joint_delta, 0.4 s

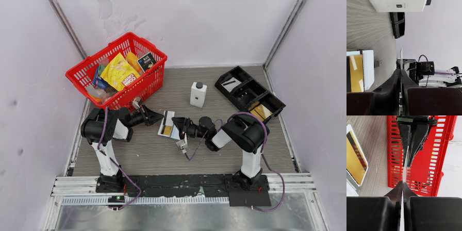R joints 42 109 29 71 -31 -95, 293 33 105, 29 95 -12, 4 12 99, 2. L joints -8 111 28 77 54 -83, 320 98 107, 45 -89 -7, 1 -7 100, 1. Camera -171 10 952, 50 2 -86, -1 -100 -3

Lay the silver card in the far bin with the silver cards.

R499499502495490500498 L500500501503507500514
